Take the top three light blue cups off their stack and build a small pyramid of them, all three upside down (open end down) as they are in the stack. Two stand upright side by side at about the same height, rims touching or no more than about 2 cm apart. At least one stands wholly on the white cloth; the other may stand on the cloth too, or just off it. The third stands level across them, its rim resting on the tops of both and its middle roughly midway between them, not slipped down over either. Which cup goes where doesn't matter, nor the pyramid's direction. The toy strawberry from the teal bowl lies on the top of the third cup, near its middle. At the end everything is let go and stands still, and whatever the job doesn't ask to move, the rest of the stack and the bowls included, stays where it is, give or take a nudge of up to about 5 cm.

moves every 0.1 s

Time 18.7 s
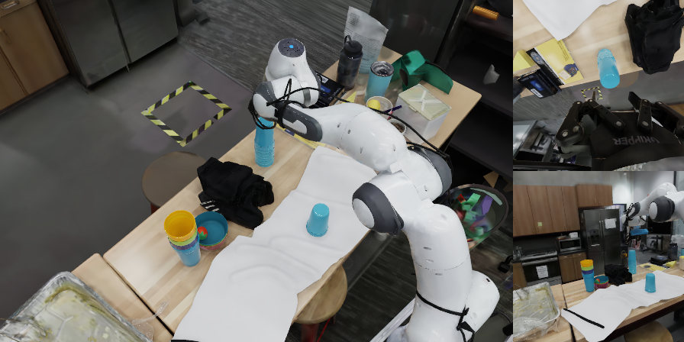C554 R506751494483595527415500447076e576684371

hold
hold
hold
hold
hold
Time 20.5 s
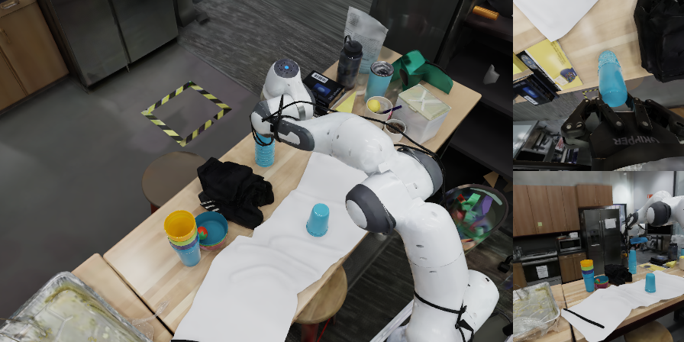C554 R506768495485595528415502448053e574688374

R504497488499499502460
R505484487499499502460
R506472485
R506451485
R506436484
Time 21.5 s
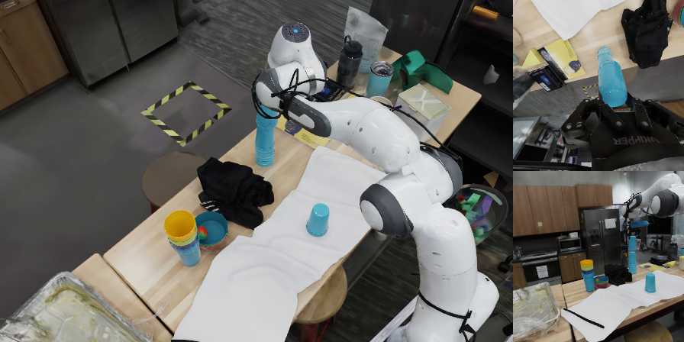C554 R508733490483594530414501448053e580678366

R537497431
R542532421497499499490
R543554418497498500490
R542568420498498501490
R540574422
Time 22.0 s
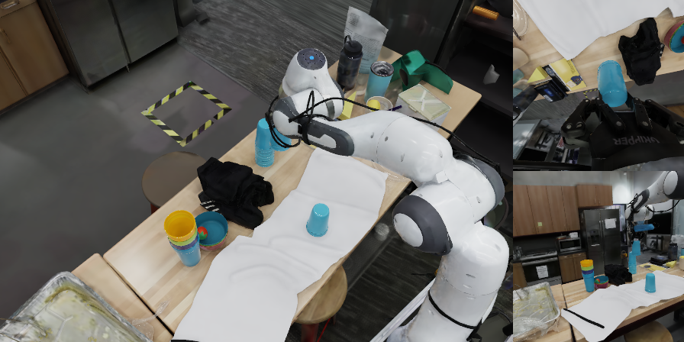C554 R519745471485595528414501448053e590667352

R538575427
R535575430
R530571439
R526568447
R519553459
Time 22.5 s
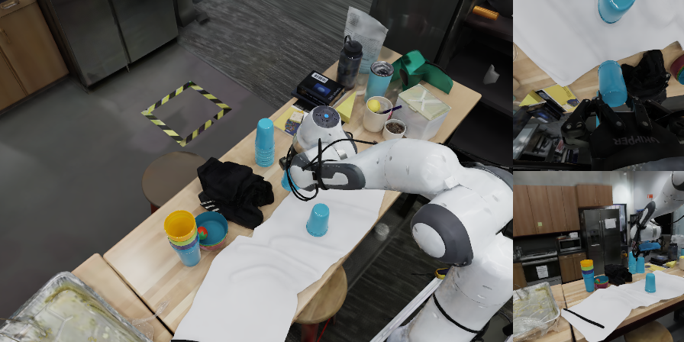C554 R529775452484595527415501448053e595663345

R514540469
R508521480
R504508487
R501501491
R500498493
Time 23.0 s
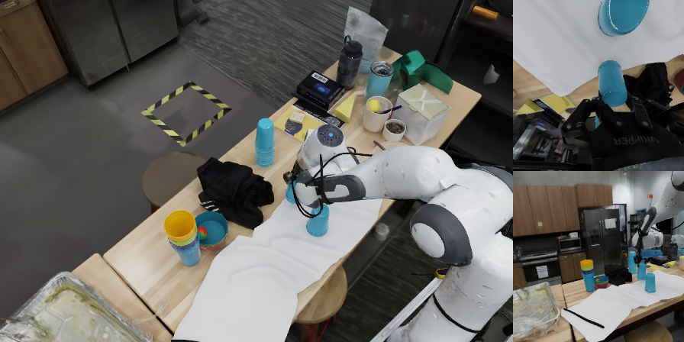C554 R532783448484595527415501447053e595663345

R500498493
R500498493
R501498493
R502497494
R502497496
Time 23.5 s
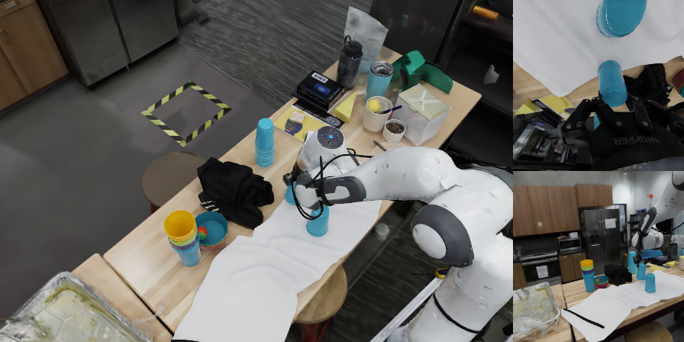C554 R531783446484595528415501447053e595663345

R502497497
R502498499
hold
hold
hold
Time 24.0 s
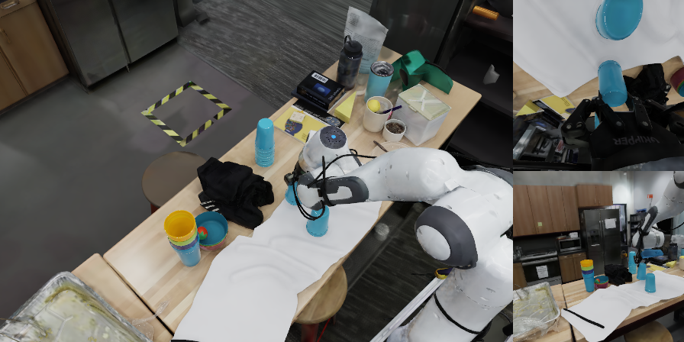C554 R532782446483595527415500448053e596662344

hold
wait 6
R504506494499499498490
R508510488499499497490
R513516481499499495490
R516518477499499494490
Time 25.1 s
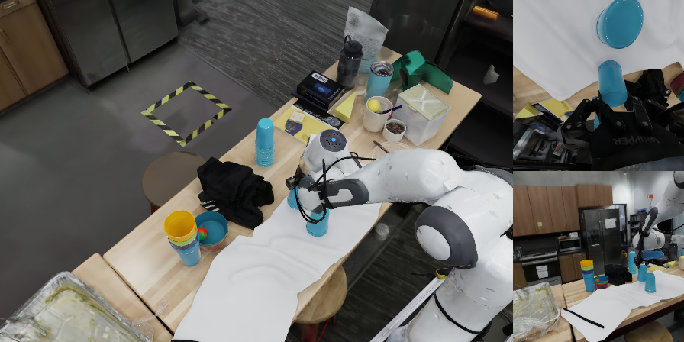C554 R534785443485596525416501446053e596662344

R513518480500500495490
R510516485
R505511491
R503507495
R501504498502501500523
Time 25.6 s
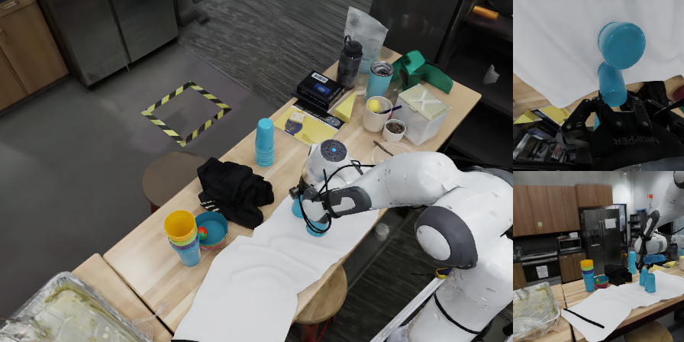C554 R537790438487596525416503446053e596662344

R501504499501501499523
R501504498501501499523
R500503499501501499515
R500490500501501499506
R500478501
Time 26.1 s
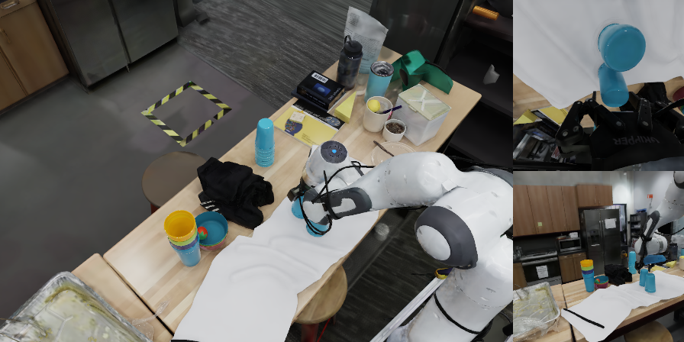C554 R537791438488596525416503446076e596662344

R497454504
R496434507
R487427524501502500500
R479428539501502502500
R471439554
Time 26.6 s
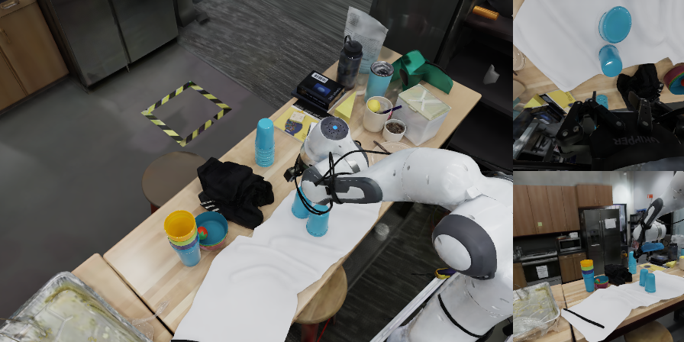C554 R533771444486595527416503446076e602660338

R465450563499502502500
R460463572
R456472578498500501500
R454484584
R452493587
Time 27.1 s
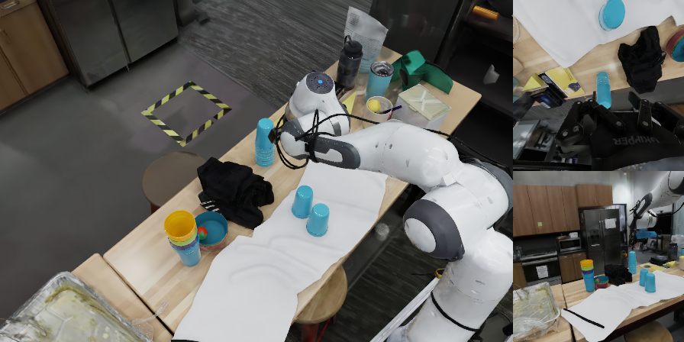C554 R520753469482594529415500448076e591666350

R453509583
R455522577
R463532559
R472535542
R481525525
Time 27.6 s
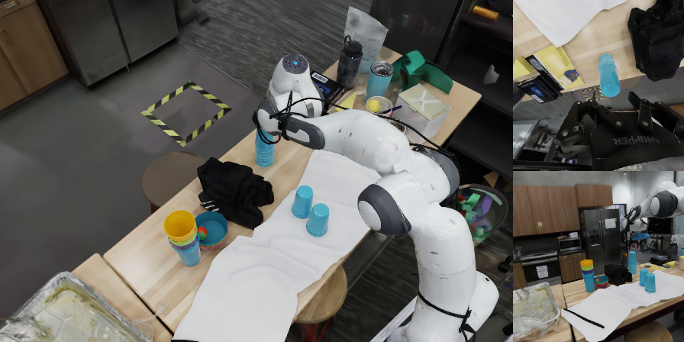C554 R509761491483594529414501448076e578681368

R488512513
R492502506
R494497502
R495498500
R496500499
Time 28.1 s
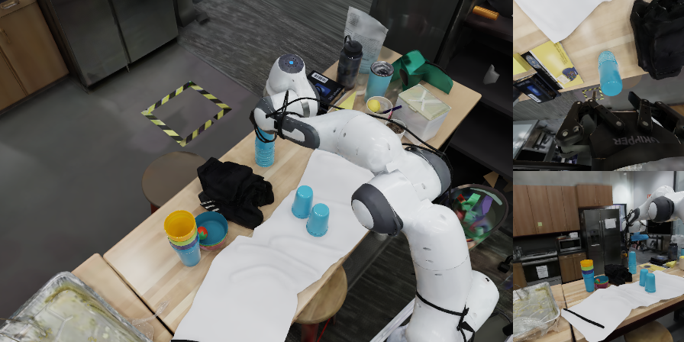C554 R507762493483594528415500448076e576684371

R497502499
R498503500
R499503501
hold
hold
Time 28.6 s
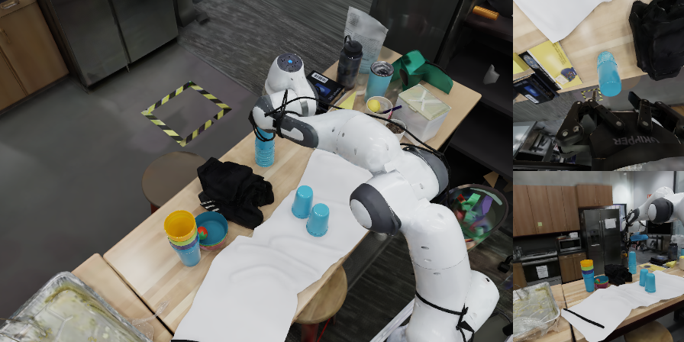C554 R506763493483595527415500447076e575686372

hold
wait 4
R501506499
R501512498
R501518498
R501523499
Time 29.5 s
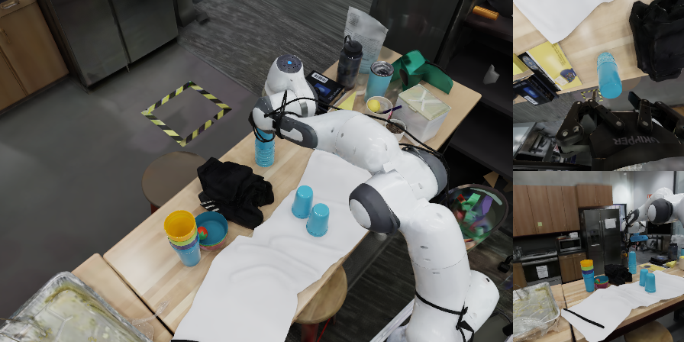C554 R506765493484595526415500447076e575686372

R501523500
R501522501
R501515501502501501460
R501509500502500501460
R500504500502500501460
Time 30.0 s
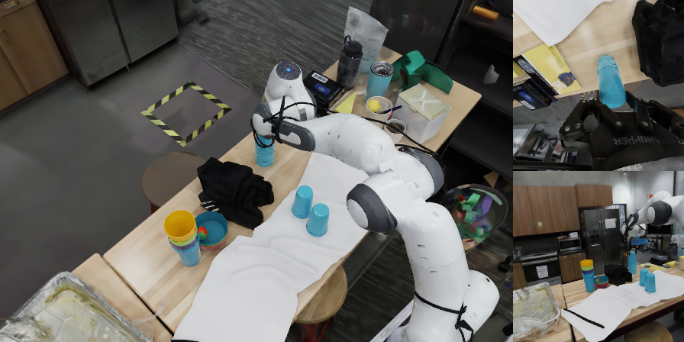C554 R506771493484595525415500447057e574688373

R500501500502500501460
R500500500502500501460
R500499500502500501460
R501487498502500501460
R502475496
